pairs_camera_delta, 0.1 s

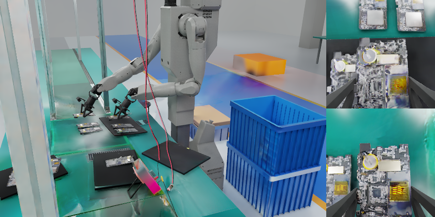R -605 43 2253, -51 86 3, -46 -30 84, 71. L -341 59 2195, -59 81 -2, -46 -32 83, 72. Base. Camera 895, 0 -94 -34

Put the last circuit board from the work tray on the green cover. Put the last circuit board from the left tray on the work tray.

R: position x=+1 y=+10 z=+6 rotation rx=+0.6 ry=+0.3 rz=-0.5 grip=-7 | L: position x=-2 y=+3 z=+9 rotation rx=-0.1 ry=+0.0 rz=-0.6 grip=-7 | base forward=+0 left=+0 turn_left=+0.0
